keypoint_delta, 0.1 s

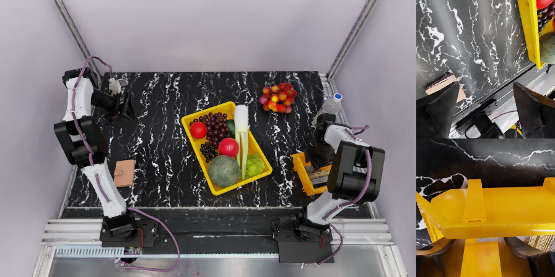R 402 935 419, 28 96 -1, 23 -8 -97, 37. L -307 803 540, 58 81 10, 81 -57 -11, 71. Camera 963, -1 86 50, 100 1 0

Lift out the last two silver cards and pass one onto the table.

R501508495494501503496501494 L500500500504497500497502501
